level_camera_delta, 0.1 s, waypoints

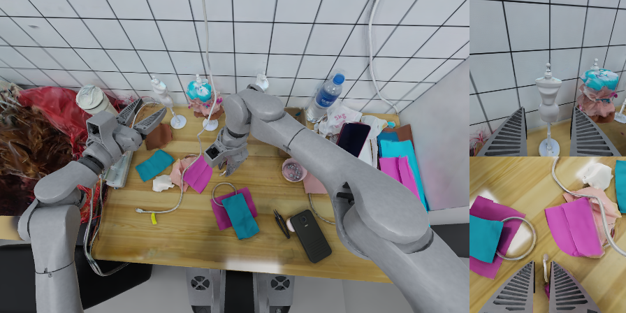R -57 753 224, -20 96 -18, -66 0 75, 26. L -278 583 382, 35 34 87, 93 0 -37, 78. Base. Camera 788, -3 94 34, 100 3 0

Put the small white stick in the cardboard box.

R495499500501497500499 L500499501501499501501 B499501499
